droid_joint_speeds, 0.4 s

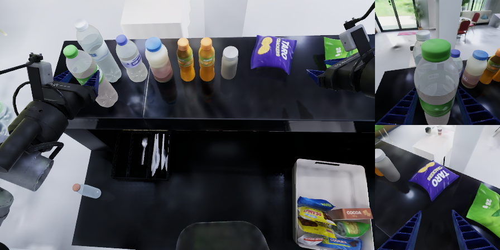R joints 12 -134 -31 -77 32 -54 66, 525 -325 526, 71 34 -62, 43 -90 0, 56. L joints -72 104 -29 -108 86 46 59, 527 282 593, 93 -26 -26, -26 -96 1, 63. Camera 141 -10 1099, 39 7 -92, -4 -100 -9

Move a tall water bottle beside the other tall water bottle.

[0.00, 0.00, 0.00, 0.00, 0.00, 0.00, 0.00, 0.46, 0.02, 0.00, -0.01, 0.05, 0.01, -0.03, 0.05, 0.52]
